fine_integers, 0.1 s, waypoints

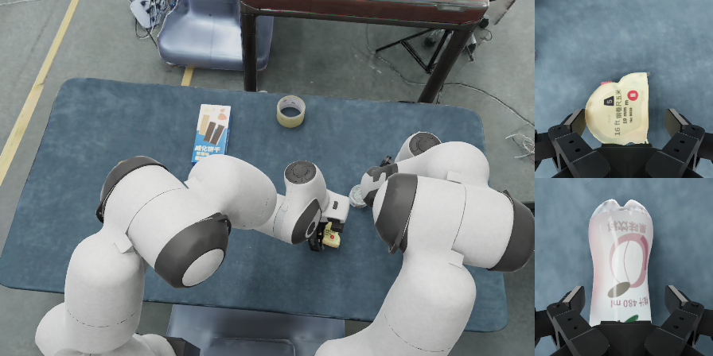R 558 -407 44, 23 -15 -96, -51 -86 1, 85. L 374 -179 35, -8 -29 -96, -98 21 2, 85. Camera -22 -35 1162, 44 2 -90, 8 -100 1
55758,-40650,4352,29265,-7994,4043,8496,37403,-17880,3508,18186,-22438,2565,8494

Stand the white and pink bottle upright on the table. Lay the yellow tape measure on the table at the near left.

57131,-40918,3262,29300,-7976,4232,8496,38157,-18799,2702,18289,-22370,2837,8493
